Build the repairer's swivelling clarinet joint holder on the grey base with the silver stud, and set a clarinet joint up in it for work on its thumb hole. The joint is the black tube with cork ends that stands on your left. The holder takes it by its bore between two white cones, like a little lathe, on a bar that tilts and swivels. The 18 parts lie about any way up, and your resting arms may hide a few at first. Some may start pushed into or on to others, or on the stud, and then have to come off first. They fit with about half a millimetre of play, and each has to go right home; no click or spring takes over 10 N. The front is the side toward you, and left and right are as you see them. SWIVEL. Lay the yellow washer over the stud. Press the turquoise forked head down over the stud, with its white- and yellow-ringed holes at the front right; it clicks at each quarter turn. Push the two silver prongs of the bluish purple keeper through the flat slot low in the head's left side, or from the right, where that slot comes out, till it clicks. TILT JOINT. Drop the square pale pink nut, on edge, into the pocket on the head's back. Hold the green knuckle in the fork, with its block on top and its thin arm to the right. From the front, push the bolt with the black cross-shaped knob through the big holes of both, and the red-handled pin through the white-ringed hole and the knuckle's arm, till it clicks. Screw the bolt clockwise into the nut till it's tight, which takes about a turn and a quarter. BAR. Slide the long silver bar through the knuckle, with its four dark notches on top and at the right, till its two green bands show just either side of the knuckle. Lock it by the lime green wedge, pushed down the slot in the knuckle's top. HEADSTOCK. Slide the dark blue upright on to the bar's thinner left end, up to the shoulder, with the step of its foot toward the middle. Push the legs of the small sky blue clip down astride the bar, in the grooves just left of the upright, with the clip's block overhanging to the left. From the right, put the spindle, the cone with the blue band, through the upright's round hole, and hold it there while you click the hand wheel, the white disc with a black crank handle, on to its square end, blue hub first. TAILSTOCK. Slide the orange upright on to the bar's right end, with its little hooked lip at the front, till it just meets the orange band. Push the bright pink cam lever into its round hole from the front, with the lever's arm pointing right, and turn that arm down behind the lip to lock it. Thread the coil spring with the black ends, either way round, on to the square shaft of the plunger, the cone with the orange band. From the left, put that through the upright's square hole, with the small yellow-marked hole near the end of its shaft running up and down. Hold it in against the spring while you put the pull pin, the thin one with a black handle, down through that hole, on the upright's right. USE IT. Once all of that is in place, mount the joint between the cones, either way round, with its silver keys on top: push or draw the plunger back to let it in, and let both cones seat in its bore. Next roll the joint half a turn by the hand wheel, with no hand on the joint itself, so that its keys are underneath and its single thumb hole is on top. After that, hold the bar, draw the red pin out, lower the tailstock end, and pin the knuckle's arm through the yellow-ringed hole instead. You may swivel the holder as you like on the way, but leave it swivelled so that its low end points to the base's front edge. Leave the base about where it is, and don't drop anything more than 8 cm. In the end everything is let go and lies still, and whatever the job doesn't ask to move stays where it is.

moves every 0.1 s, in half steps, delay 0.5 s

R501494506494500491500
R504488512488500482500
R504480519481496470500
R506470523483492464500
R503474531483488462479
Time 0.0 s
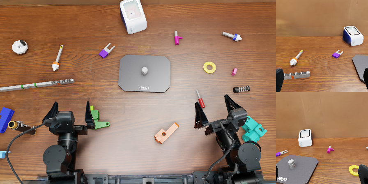C572 R556677301472501596595511528098 L446681299498510600600500502098

R501480537483484462479
R503484546482480463490
R505488552482476463500
R510494563480472465500
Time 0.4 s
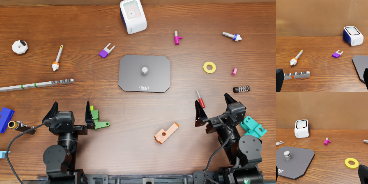C572 R557679303473516595596506526098 L446681299498510600600500502098

R513500570481468468500
R516508572484468474500
R517514570486466478500
R515506559492470483500
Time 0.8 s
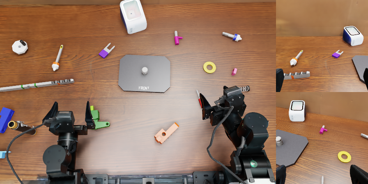C572 R559681310473537589595494531078 L446681299498510600600500502098

R519512557496470488500
R524518557496472492500
R527528560492472494500
R526534557495472497500
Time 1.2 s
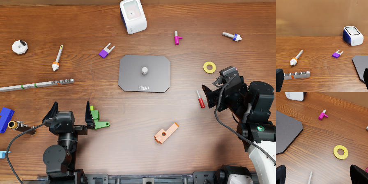C572 R563687321470558576589489544078 L446681299498510600600500502098

R529536556498474499500
R530540552497474501500
R530542545498476503500
R526536540502478504500
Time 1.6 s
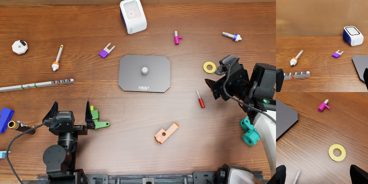C572 R568694329465567565583490555078 L446681299498510600600500502098

R523530533504480505500
R517520528504482505500
R514514526505486503500
R511508522507488505500
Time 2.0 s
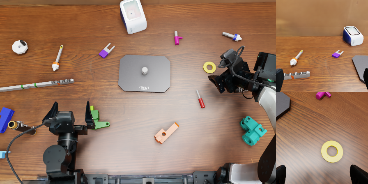C572 R574704337458572555577495564078 L446681299498510600600500502098

R511506520505490506500
R510504517505492506500
R509504516505494506500
R507502515505494503500
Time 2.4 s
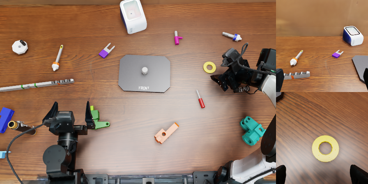C572 R578712341453573549572499570078 L446681299498510600600500502098

R509504516504494505500
R509502516504494505500
R507498515505496503500
R504494512505496503500
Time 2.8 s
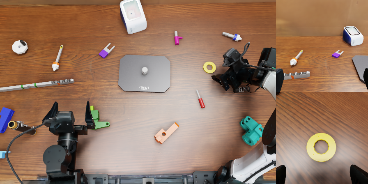C572 R579715342451573548569500572078 L446681299498510600600500502098

R502490511505498503500
R502490511505498503500
R502492511505498503500
R502492511505498503500
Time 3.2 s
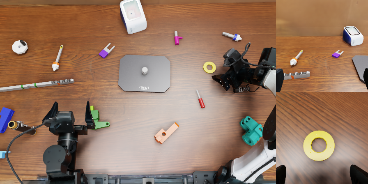C572 R580718343449573546568501573078 L446681299498510600600500502098

R502494508
R501496506
R501496503
hold
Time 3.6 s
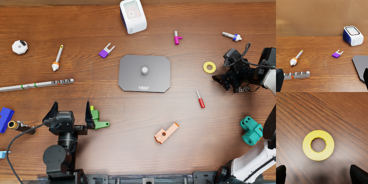C572 R580718343449573546568501574078 L446681299498510600600500502098

hold
hold
R483510508
R469516513500504500500
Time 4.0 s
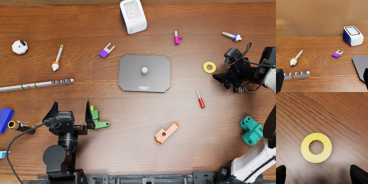C572 R581717344448571547567500574078 L446681299498510600600500502098

R463520511
R460532502493504503500
R469542496489504502500
R477542494487506501500
R478540493488506499500
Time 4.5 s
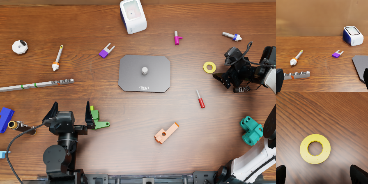C572 R581716346448570549567498574078 L446681299498510600600500502098

R480534494491504499500
R482534490491504499500
R482534490490504500500
R481534492491504499500
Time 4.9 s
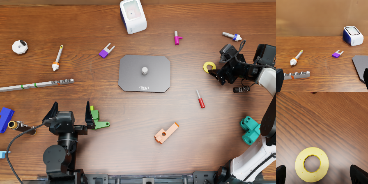C572 R576718349447568551567497574078 L446681299498510600600500502098

R485530490491502499500
R487526487489502498500
R490522486491504499500
R492518487492504497500
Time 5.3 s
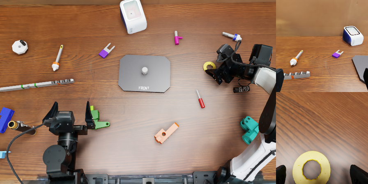C572 R575720351447568551568497574078 L446681299498510600600500502098

R492518487491502499500
R490518486492502497500
R492516487494502498500
R495514489494502498500
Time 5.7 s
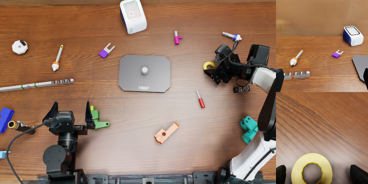C572 R574722351447568551568498574078 L446681299498510600600500502098

R499504497
hold
hold
R501502498500502500460
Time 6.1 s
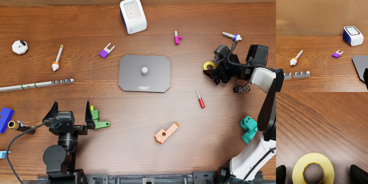C572 R573723350448570549568499573078 L446681299498510600600500502098

R501502498500500500460
R501502498498500499460
R501502498498500499460
R501502498498500499460
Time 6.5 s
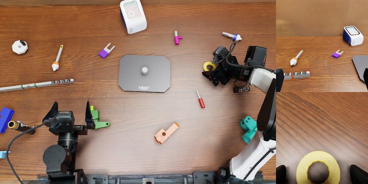C572 R573724350448570549568500573078 L446681299498510600600500502098

R501502498500500500460
hold
hold
hold
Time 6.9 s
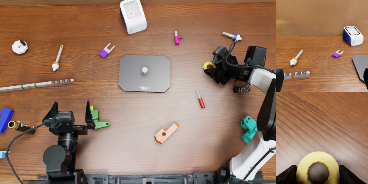C572 R572724350448570549569500573051 L446681299498510600600500502098

hold
R500490500
R500476500
R498460503
R495444507
R470436516507492500490
R443428526513486499490
R420428532516482501490
R414426533518480502490
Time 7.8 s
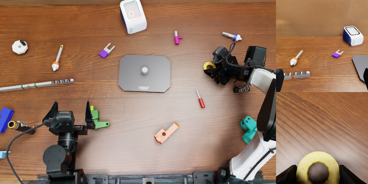C572 R572724349448571548569501573051 L446681299498510600600500502098

R414430531517482504490
R416434527517482504490
R414434523518482505490
R412432522518482505490
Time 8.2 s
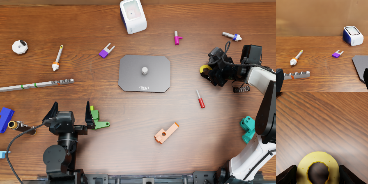C572 R566723346447574541566505575051 L446681299498510600600500502098

R434432525517486507490
R434430525517486507490
R429430519517486507490
R413434511516482509490
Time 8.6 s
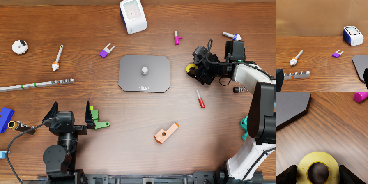C572 R552721346443575535557505582051 L446681299498510600600500502098

R430436513516486509490
R432434514516486509490
R432432514516486509490
R427432511516486509490
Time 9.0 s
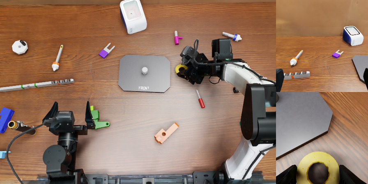C572 R541720345440574530549504587051 L446681299498510600600500502098

R432434507515488510490
R450436512513492509490
R460436516515494510490
R463434518515494510490
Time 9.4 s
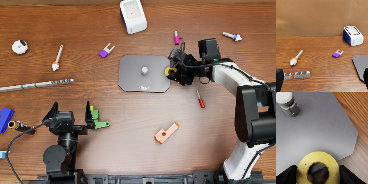C572 R530719342438574525542504591051 L446681299498510600600500502098

R463434518515494510490
R463434518515494510490
R466436518515494510490
R468436519515494510490
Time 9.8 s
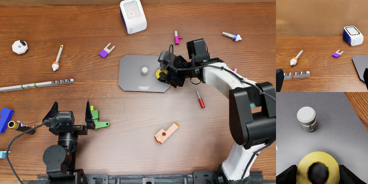C572 R522718339437575520536505593051 L446681299498510600600500502098

R468436519515494510490
R469436520515494510490
R474438521514496512490
R480438522514498512490
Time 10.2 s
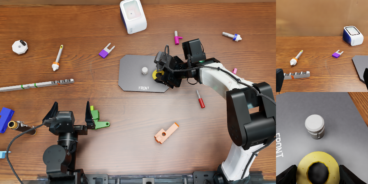C572 R519718338436575519533504594051 L446681299498510600600500502098

R483440522514498512490
R483440522514498512490
R483440522515498510490
R483440522515498510490
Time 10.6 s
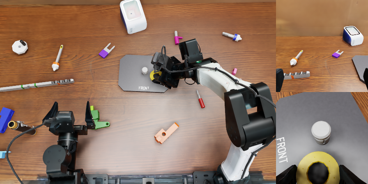C572 R516717337436575518531504595051 L446681299498510600600500502098

R484444520512498511490
R485462514509498508490
R491482503504498505490
R494498498
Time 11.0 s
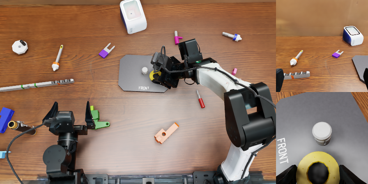C572 R516717337436574518531504595051 L446681299498510600600500502098

hold
hold
hold
hold
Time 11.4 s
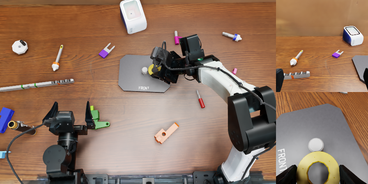C572 R514710340433571522531499595051 L446681299498510600600500502098

R485502504
R473504508501500503490
R470506509
R476514507
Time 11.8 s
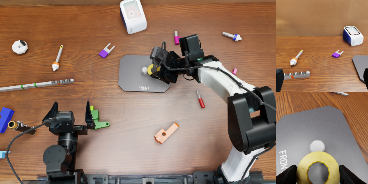C572 R514710340432570522530500595051 L446681299498510600600500502098

R481524506494502498490
R483528508495502497490
R487536505493504495490
R489538505493504495490
R494536505492504494490
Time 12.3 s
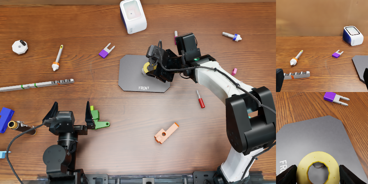C572 R509707341430568523529497596051 L446681299498510600600500502098

R500540507493504493490
R504544505493504493490
R508546503493504493490
R508542503493504493490
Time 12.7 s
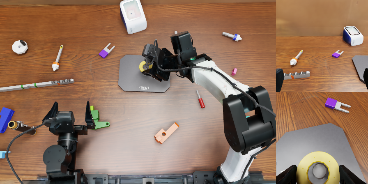C572 R505706341429566523529497596051 L446681299498510600600500502098

R509540501493504493490
R509540501493504493490
R509540501495504494490
R509540501495504494490
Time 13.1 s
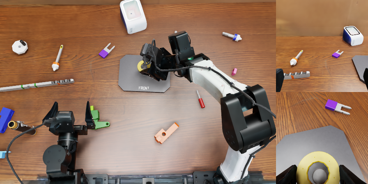C572 R504706342429566523529498596051 L446681299498510600600500502098

R508534498495504494490
R507524497495502494490
R505514496
R502508497
R502504497
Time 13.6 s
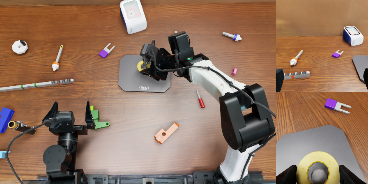C572 R504708342429566523529498596051 L446681299498510600600500502098

hold
hold
hold
hold
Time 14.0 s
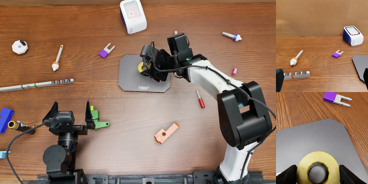C572 R505711343431569523531499595051 L446681299498510600600500502098

hold
R503500502
R508498503502502501490
R508500503
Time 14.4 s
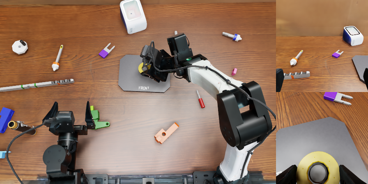C572 R505711342431569522531500595051 L446681299498510600600500502098

R506502502
R503504499
R504508498
R505510496
R505514496
R502516494
R497518493500498500490
R500516493
R503514495
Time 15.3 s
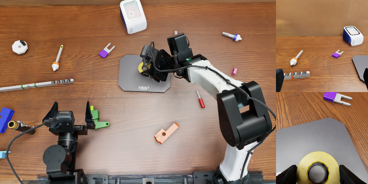C572 R505711342431569523531499595051 L446681299498510600600500502098

R503510495
R503510495
R503510495
R503510495
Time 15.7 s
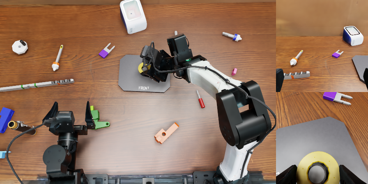C572 R505712343431569523531499595051 L446681299498510600600500502098

R503510495
R504508498
R504508498
R504508498
R506502499
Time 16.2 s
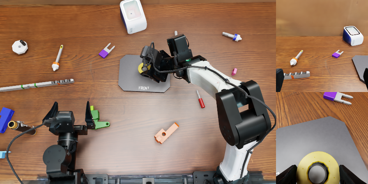C572 R505712342431568523530499595051 L446681299498510600600500502098

R509496501
R508496498
R507496497
R504496498
R504498498
R504500498
R504502498
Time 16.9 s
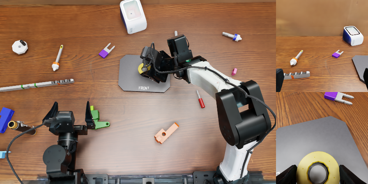C572 R505713342430568523530499595051 L446681299498510600600500502098

R499504497
R497508498
R498508496
R499506497
R501506498
R501504498
R503504499
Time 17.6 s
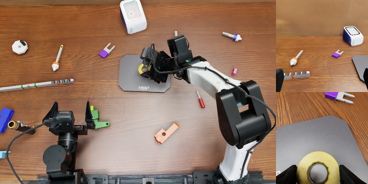C572 R505713342431568522529499596051 L446681299498510600600500502098

R503504499
hold
hold
hold
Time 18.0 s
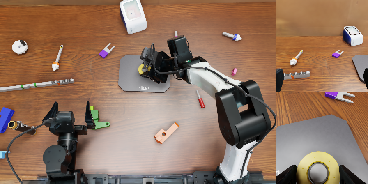C572 R505714342431568523530498596051 L446681299498510600600500502098

hold
R499504502
R499506502496500499490
R501508503
R499508504
R498508503
R496508502
R496508502
R498512503
R499514502
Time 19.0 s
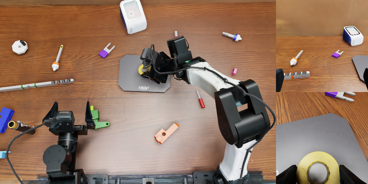C572 R505715342431569522530499596051 L446681299498510600600500502098

R499512502
R499510502
R499510502
R497510501
